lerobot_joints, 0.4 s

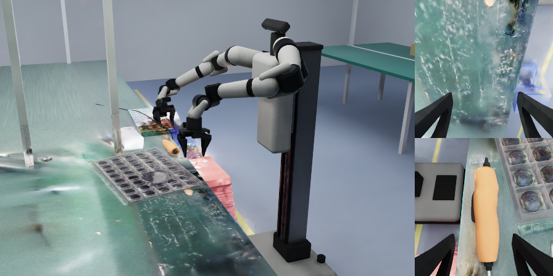R joints -14 76 -23 -74 32 -36 -85, 364 -394 111, -1 72 -70, 100 1 0, 58. L joints -61 60 -68 -121 -20 52 -78, 426 217 196, 7 17 -98, -100 2 -6, 66. Camera 916 1698 826, -32 -88 -34, -94 34 0
{"right_j1.pos": -13.6, "right_j2.pos": 76.5, "right_j3.pos": -22.9, "right_j4.pos": -74.1, "right_j5.pos": 31.7, "right_j6.pos": -36.2, "right_j7.pos": -84.8, "right_grip.pos": 64, "left_j1.pos": -61.5, "left_j2.pos": 59.6, "left_j3.pos": -67.5, "left_j4.pos": -120.6, "left_j5.pos": -20.2, "left_j6.pos": 52.4, "left_j7.pos": -77.6, "left_grip.pos": 73}

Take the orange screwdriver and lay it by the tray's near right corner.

{"right_j1.pos": -13.8, "right_j2.pos": 77.9, "right_j3.pos": -23.5, "right_j4.pos": -75.1, "right_j5.pos": 32.8, "right_j6.pos": -35.9, "right_j7.pos": -84.0, "right_grip.pos": 64, "left_j1.pos": -61.5, "left_j2.pos": 59.6, "left_j3.pos": -67.5, "left_j4.pos": -120.6, "left_j5.pos": -20.2, "left_j6.pos": 52.4, "left_j7.pos": -77.6, "left_grip.pos": 74}
